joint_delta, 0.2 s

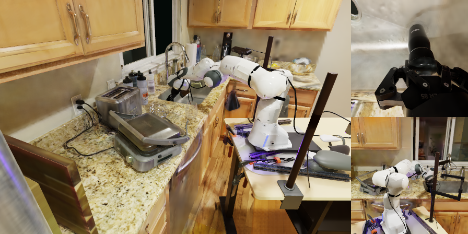R joints -44 80 -17 -48 48 146 -53, 541 -676 -60, 41 -21 -89, 44 90 -1, 66. Camera 455 896 639, 2 -88 -48, -100 -2 0

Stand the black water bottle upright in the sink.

R487531502545497490517460
